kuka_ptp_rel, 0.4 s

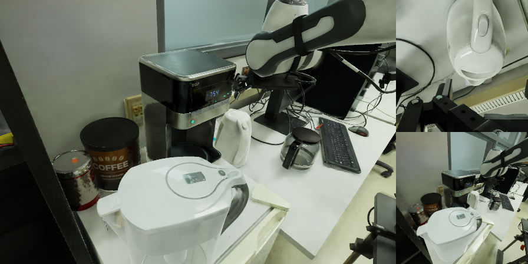R joints 38 43 -58 -103 36 142 15, 699 -189 331, 27 -27 -93, 71 71 0, 88. Camera 433 525 660, 46 -69 -56, -81 -59 7

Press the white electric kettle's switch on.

END
